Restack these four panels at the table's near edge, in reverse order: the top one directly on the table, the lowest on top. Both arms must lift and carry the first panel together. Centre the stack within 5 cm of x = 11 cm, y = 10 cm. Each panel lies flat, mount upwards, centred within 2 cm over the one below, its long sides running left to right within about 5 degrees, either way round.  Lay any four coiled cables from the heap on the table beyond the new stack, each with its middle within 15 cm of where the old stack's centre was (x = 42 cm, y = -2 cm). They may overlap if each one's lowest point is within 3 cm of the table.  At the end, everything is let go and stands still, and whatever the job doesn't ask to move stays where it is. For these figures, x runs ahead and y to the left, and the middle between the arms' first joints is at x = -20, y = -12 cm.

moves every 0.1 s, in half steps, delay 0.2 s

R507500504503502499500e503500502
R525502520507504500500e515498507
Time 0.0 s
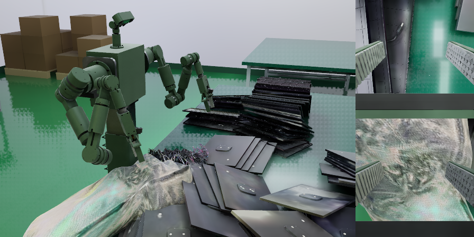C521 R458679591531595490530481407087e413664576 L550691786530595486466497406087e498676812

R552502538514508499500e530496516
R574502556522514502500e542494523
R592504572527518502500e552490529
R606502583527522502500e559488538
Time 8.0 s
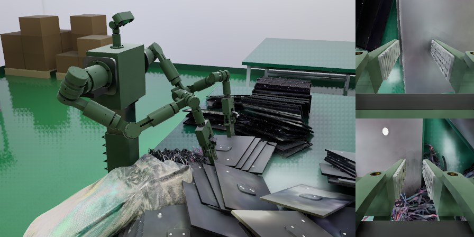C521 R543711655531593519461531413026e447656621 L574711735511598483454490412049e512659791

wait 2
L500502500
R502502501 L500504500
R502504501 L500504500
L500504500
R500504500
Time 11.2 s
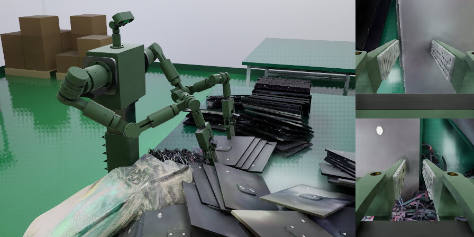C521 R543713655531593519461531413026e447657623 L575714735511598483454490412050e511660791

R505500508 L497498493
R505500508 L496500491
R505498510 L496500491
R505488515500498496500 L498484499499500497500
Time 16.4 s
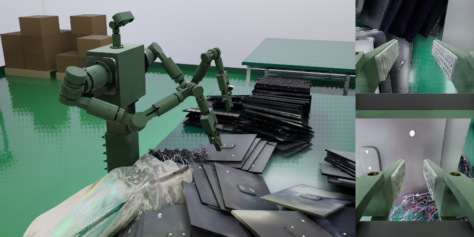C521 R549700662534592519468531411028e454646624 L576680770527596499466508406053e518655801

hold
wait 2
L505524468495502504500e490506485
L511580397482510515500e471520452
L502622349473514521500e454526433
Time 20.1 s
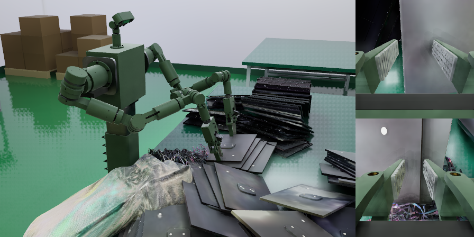C521 R551710661533593516466528410028e453648626 L579713743514597480459488410053e508663791

R500504500 L500506500
R500504500 L500504500
Re498502511
Re498502511
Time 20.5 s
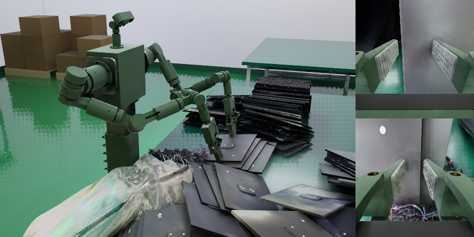C521 R551711661533593516466528410028e452648626 L579714743514597480459488410053e508663791

hold
hold
hold
R501502498 L501502498
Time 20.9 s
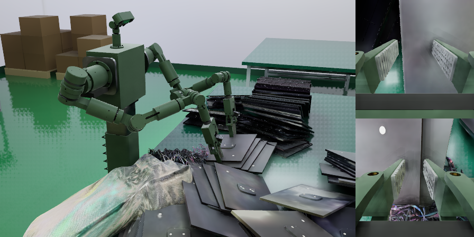C521 R551711661533593516466528410028e452649627 L579714743514597480459488410053e508663791

L501504498
R500504500
R502504501 L500504500
R502504501 L500504500
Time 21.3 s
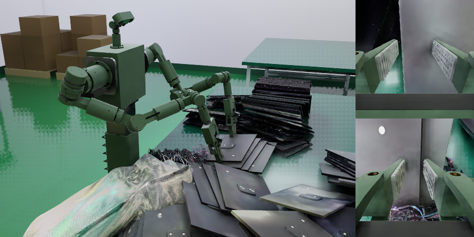C521 R551711661533593516466528410028e452649627 L579714743514597480458488410053e508663791

L501504498
R500504500 L501504498
R502504501
R500500500
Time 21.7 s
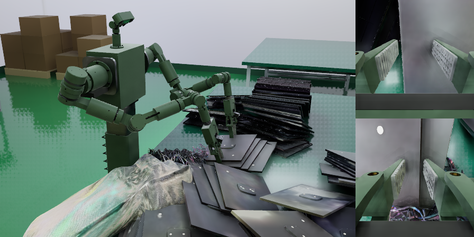C521 R551712661533593516466528410028e452649628 L579715743514597480458488410053e508663791

hold
L499498502
L499496502
hold
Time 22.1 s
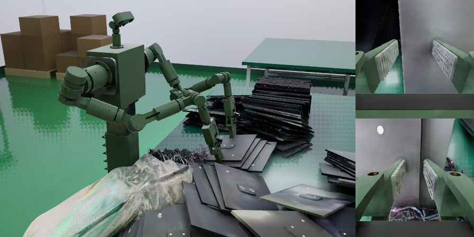C521 R551712662533593516466528410028e452649628 L579715743514597480458488410053e508663791

hold
R500502500
R500504500
hold
R500500500
hold
R500498500
R498498499
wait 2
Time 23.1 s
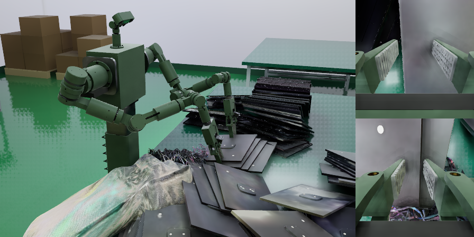C521 R551712662533593516466528410028e452649628 L579715743514597480458488410053e508663791

R501496503 L499498497
R502494504 L496496495
R502496504 L496498495
R501498505 L499500495
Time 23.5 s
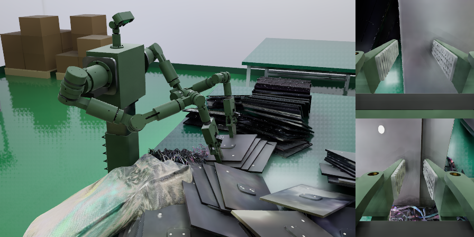C521 R551711662533593516466528410028e452649628 L579714743514597480458488410053e507663791

R501500505 L499500495
L499500497
R501500503 L498500496
R501500505 L497500493
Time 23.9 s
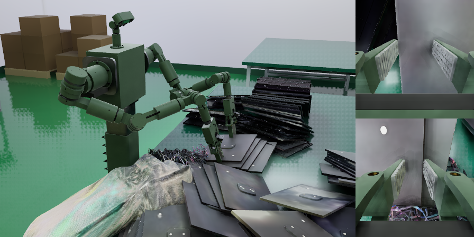C521 R551711662533593516466527410028e453648628 L578714742514597481459488410053e507663790

R503500507 L497502493
R503500507 L497502493
R502498508 L496500491
R502498508 L497500493
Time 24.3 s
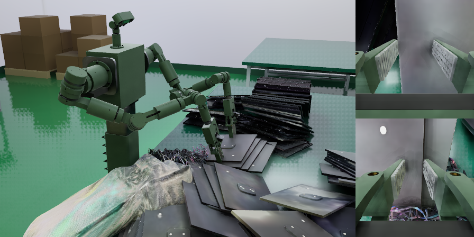C521 R551712662532593515466527410029e453648629 L578714742514597481459489410053e507663790

R501498505 L497500493
R501498505 L497500493
R501498505 L497500493
R501498505 L497500493
R500498507 L497500493
R501498505 L497500493
R501498505 L497500493
R500498507 L499500495
R496494502503500499500 L492490490
R492490498505500499500 L487480487500502500500
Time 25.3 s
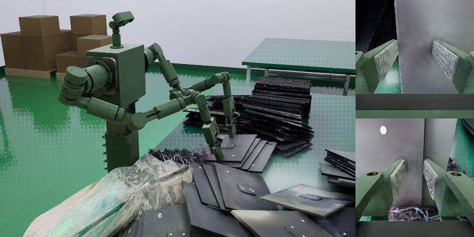C521 R552712662532593515466526410029e453648629 L578714742514597482459489410054e507663790

R496490500 L491484488
R500492504507500497500 L498482492502500497500
R502490508508500495500 L500474496505500496500
R503494507505500496500 L499480495
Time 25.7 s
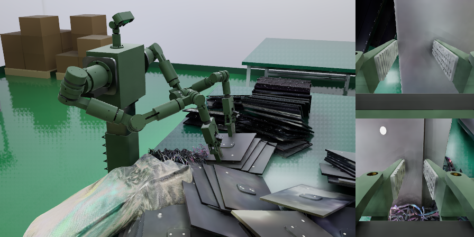C521 R551710661534593518466529411029e452650627 L577711741515597483459491409054e507662788

R505492508507500497500 L499480495502500497500
R505490508507500497500 L500474496505500496500
R503492507 L501480494
R509494512504498498500 L508486498501502498500
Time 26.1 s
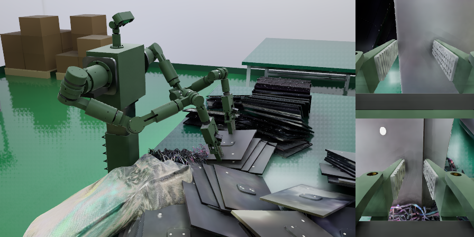C521 R551709661536591521467533412029e451651626 L577706741518598487459495409054e508660787

R516492519507498497500 L515486507
R520492521507500497500 L518484509503502499500
R512494514 L511490502
R511494516 L509490501501502498500
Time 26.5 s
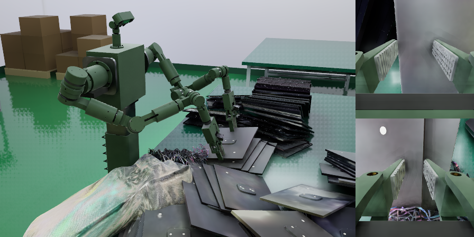C521 R554708663537590523467536413029e452650626 L580703743519598489459498409054e510658787

R518492520504500498500 L515486507
R520490521505500496500 L518484509501500498500
R511494516 L510490503
R511494516 L508490502501502498500
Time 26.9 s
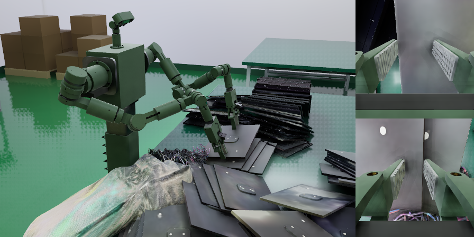C521 R557707666538589524467538413029e453647627 L583701745520598490459499409054e513655787

R518492520505498499500 L515486507503502499500
R520492521507498497500 L518484509503502499500
R512494514 L511490502
R505494519 L500494507499500497500
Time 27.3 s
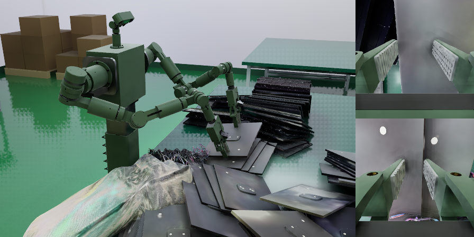C521 R561707668539588526468540414029e454645629 L586698747521598493459502409054e515653788

R506492529504498498500 L499490518
R508492533 L499490521501500498500
R505492526 L500492516
R504492528502498497500 L500492516501500498500
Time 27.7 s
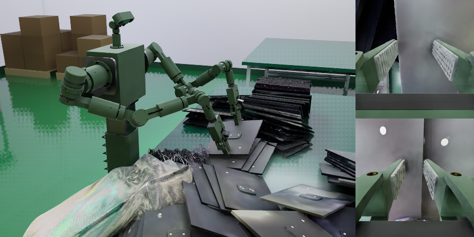C521 R562706672540588528469541414029e455644631 L587696751522597493459503409054e515654790

R506492532503498495500 L498490520502498497500
R508492533505498496500 L498490520
R507494527 L500492516499500497500
R506492529502498497500 L500492516499500497500
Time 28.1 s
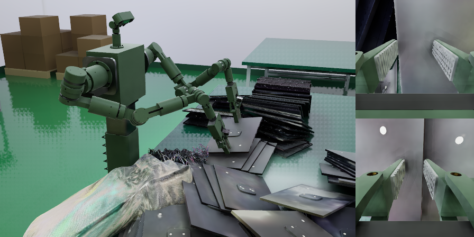C521 R563705677541586529471543414029e455643633 L587694756524597495461505408054e515655792

R506492532 L498490520501498498500
R506492532504498498500 L499490521
R506492529505498496500 L500492516499500497500
R506492529 L499490518500500496500
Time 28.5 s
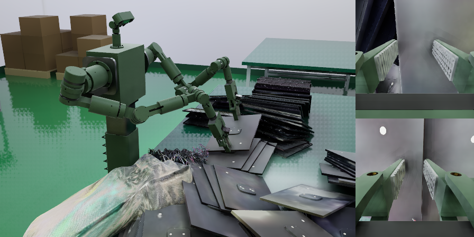C521 R564705682542585530473544414029e456642636 L587692761526596496462507408054e515656794

R506492532504498498500e505488503 L498490520
R506490532504496498500e505488503 L499490521501500498500
R506492525 L500492516
R492482521 L484486511500498500500
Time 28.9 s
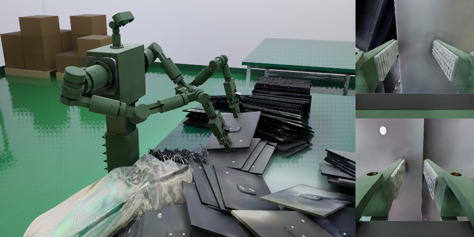C521 R566704686544584532475545415029e456640637 L587689766528596497463509407054e515657796

R480474518503496499500 L470478507
R476474516 L467476504500498500500
R476472516503496499500 L467474504501498503500
R476470516 L469474505
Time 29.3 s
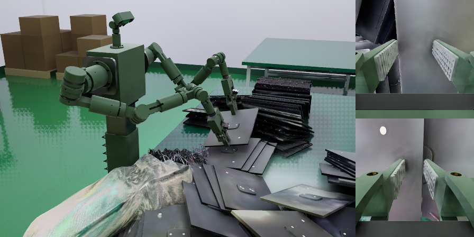C521 R562700689543584533477546414029e455641636 L582685769528596499465509407054e515657796

R476470516502498501500 L469474505500498500500
R487482513e502496489 L481486500
R499492509e503496490 L496498495
R501496505 L499500495
